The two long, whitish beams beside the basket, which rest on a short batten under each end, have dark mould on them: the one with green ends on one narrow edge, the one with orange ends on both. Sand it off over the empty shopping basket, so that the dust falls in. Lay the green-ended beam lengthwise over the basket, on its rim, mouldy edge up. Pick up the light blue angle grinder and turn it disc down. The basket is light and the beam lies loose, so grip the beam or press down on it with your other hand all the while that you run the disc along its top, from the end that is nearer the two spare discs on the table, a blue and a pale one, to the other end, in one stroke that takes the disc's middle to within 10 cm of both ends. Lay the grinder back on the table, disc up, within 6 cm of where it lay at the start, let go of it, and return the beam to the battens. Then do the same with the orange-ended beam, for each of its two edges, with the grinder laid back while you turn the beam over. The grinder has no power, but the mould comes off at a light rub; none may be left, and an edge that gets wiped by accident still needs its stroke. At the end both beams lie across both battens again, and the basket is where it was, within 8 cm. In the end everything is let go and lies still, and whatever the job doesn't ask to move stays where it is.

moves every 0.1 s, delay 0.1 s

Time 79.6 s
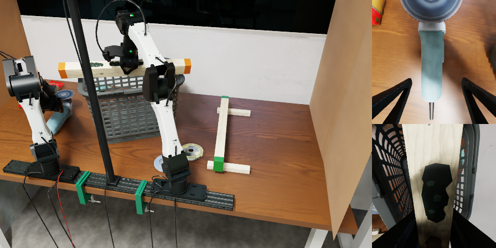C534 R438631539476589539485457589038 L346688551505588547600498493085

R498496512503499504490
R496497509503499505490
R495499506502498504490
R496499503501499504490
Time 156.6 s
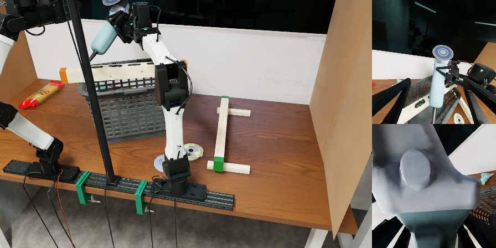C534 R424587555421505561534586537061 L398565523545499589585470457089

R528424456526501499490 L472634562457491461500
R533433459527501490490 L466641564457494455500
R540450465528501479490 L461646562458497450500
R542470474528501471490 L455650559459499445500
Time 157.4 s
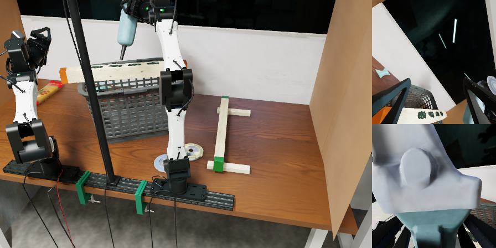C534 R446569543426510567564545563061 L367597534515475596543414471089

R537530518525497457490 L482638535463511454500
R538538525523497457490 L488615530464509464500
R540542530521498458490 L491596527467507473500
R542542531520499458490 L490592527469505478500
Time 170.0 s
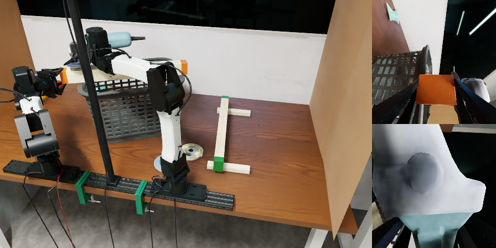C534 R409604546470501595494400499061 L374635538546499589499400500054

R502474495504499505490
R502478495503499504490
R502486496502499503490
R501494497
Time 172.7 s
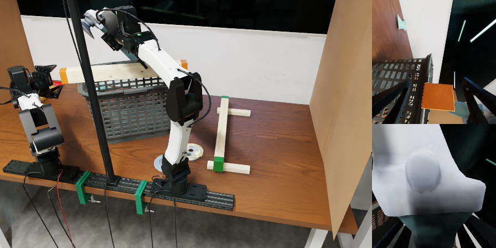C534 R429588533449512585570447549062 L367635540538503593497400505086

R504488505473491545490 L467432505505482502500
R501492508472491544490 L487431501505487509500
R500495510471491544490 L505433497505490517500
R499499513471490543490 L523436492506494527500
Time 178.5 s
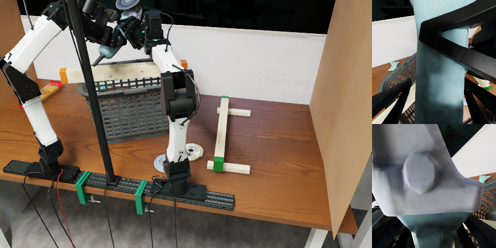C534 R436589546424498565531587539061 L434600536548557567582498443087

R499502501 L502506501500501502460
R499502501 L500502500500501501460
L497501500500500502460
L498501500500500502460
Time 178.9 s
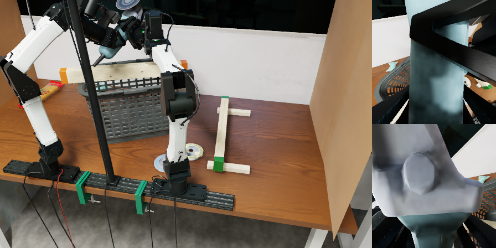C534 R436589546424498565531586539062 L435601536549557566581498442056

L498501500500500501460
R497518506494500499490 L496489499503499499490
R496536512489499498490 L493478498506499496490
R495554517484499496490 L491466496509498493490
R493571522479499494490 L488454495512498490490
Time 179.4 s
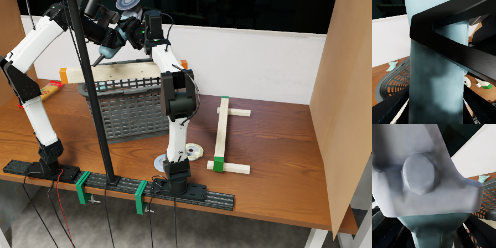C534 R436590546423498564531587539062 L435601536549558566581498442056

R492585524476500493504 L486445493515498488490
R492598526473500492500 L484435492517498486490
R494603526471501491514 L484430491519498485490
R495609527470501490514 L483425490520498483490
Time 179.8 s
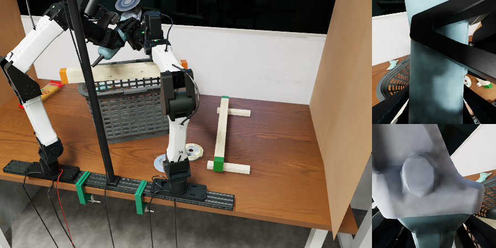C534 R435591546422499563529588538064 L434602536547560565582498442056

R501607522471502490521 L481424494521498482490
R506605517471501491513 L480418497522498479490
R514604510471501491506 L473416501523498479490
R519602504471501492500 L469413504524499479490
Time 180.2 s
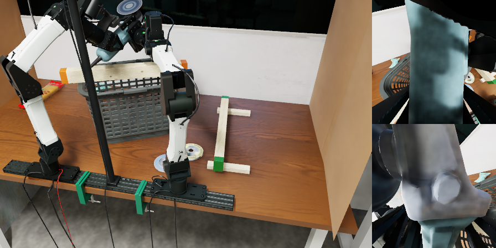C534 R437591546423500564530588537086 L432605537545564563581501441056

R515600503473498490500 L465412508525500479490
R509599506474496488500 L464411508525501480490
R503604512474493483500 L460414507526502484490
R499606518475492481500 L458416505527503488490
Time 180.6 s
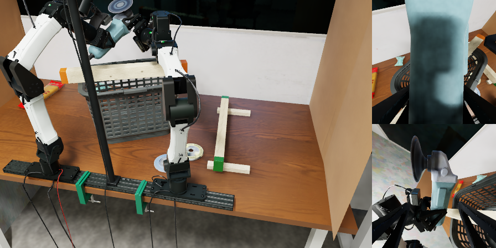C534 R443589541423500564532586539086 L421606546541565563583501445056

R496597520480490479500 L455419503528503492490
R494590521483489478500 L453420503530503496490
R493592523484488477500 L452422504530503498490
R493593525484488477500 L453426505530504500490
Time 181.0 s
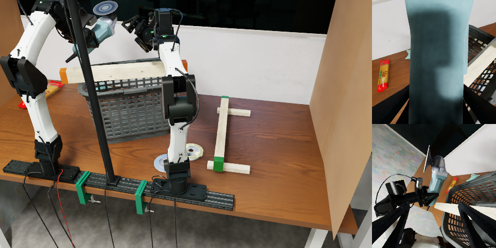C534 R444591539420509559542579546086 L400610555531572562587505451056

R493592525485488476500 L454432506529504501490
R493591525486488476500 L456437508528504502490
R494590525487487476500 L460444507526505501490
R494590524488487477500 L464448508525505501490
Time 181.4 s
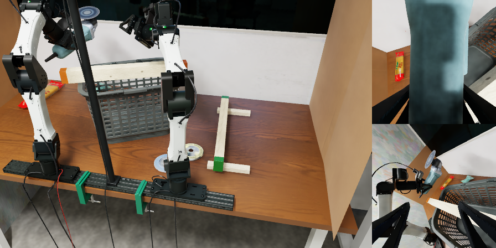C534 R442591540417519553551564557086 L376616562518577561590513457056

R494590524488487477500 L470457507524505498490
R495590523487487477500 L475467507522504496490
R495588523488487477500 L483482505519503493490
R494588522488487477500 L488489502518502491490
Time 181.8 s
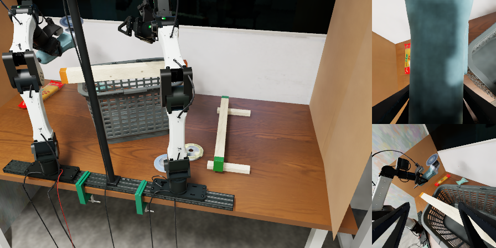C534 R441592540417528549556545569086 L355626566509581558591517463056

R494589521488487477505 L496494499519500490490
R495589521488487476505 L503491497521498490490
R496590521488488476500 L511488496524496490490
R495590521488488476500 L514483497526493490490
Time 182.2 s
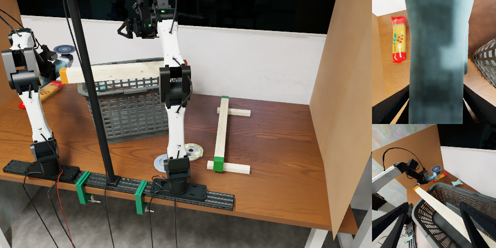C534 R441592540418536546555524580090 L344657563507589545595508470056

R495591520488488476500 L515482502528492490490
R494591519488488475500 L513485508528490490490
R494592517487488475500 L511486514527490491490
R494591517487488475500 L509488519526491491490
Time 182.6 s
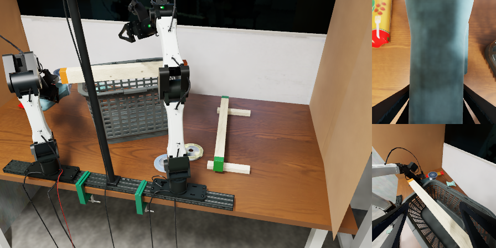C534 R442594541422543545551501586090 L345681556505591542598503482056

R495591516487488475500 L507479527527494493490
R495592516486488475500 L505472536529498495490
R495593515486488475505 L504466544530500496490
R495593514485488475505 L504468547528502495490
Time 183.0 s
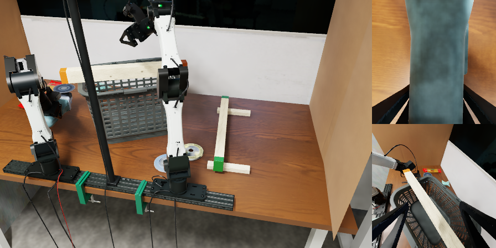C534 R442596541426548547541478588091 L345697551502591542599502490056

R496593512485488474500 L505469544525502494490
R497593512485488474500 L506471541523503494490
R497592512484488474500 L506471538522503494490
R497593511484489474500 L504471537521502495490
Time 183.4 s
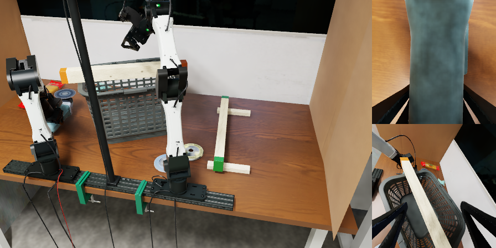C534 R442598540431553549529458586094 L345707551502590543600502491056

R497592511484489474500 L504475533517501495490
R498593510483489474500 L504485524512500495490
R499592507483489474500 L505495514507499495490
R499593506482489474500 L505505505502498495490
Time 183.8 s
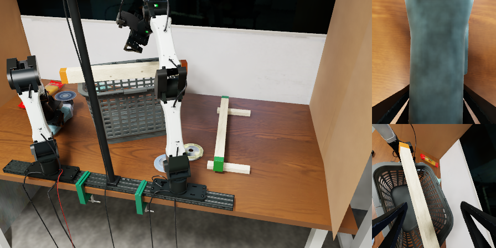C534 R442601541436556552514442580094 L345709552502589545600502491056

R499591504482489475500 L505500505502498495514
R500587502482490476500 L505496505502498496500
R500585500481491477500 L505490506502498496528
R500584500480492479500 L505485506502498496517
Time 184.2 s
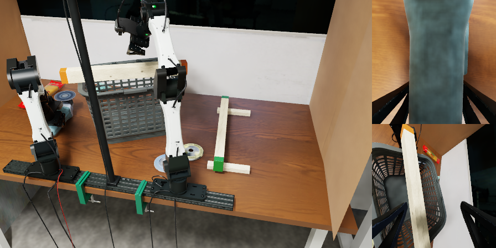C534 R443604542441560553499433574094 L345710552503590544600501491073

R500583500477494482500 L503484509504498497508
R499583500474496485500 L501481515507498498500
R498583500472498487500 L501481516507498498500
R498583500471498488500 L501481516507498498500
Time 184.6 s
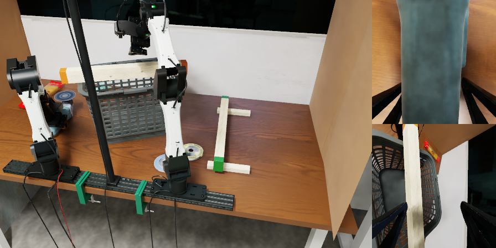C534 R443604542443561555491429569094 L346710549505591541600499491085

R497582500471498488500 L500481516507498498500
R497582500471499488500 L500481517507498498500
R497577501472499489500 L501485513506498499500
R499568503476500491500 L502492508504499499500
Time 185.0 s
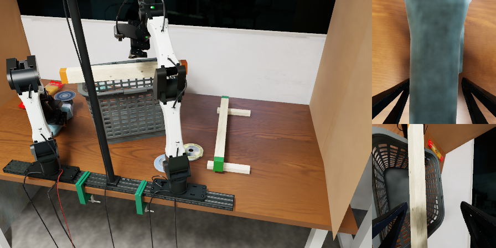C534 R443609541445566551488433574094 L346707552505589545600499493085

R500553503481500494500 L501497503
R501534499488500496500 L501499502
R501518497493500498500
R501509497496500499500
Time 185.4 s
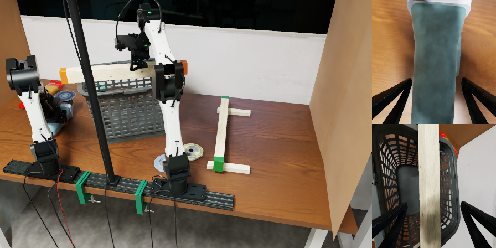C534 R443623543449577539484447583094 L346706553505588547600498494085

R500505498
R500503499
hold
hold
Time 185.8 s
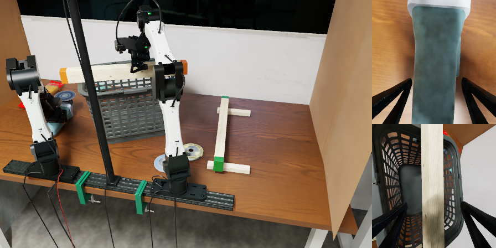C534 R443624542450578537484449585095 L346706554505588547600498494085

hold
R496503501498500500500 L500497499
R493508503497500500500 L500494499
R485518507494499499500 L500483498
R479525510492499499500 L499475497
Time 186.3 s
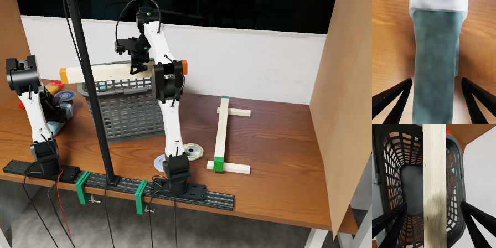C534 R442627542450580534482452586095 L346705553505588547600498494085

R479530510492500499500 L497464498
R482531509492501500500 L496459497
R489524506495502500493 L497466497
R493522504495502500493 L496474498
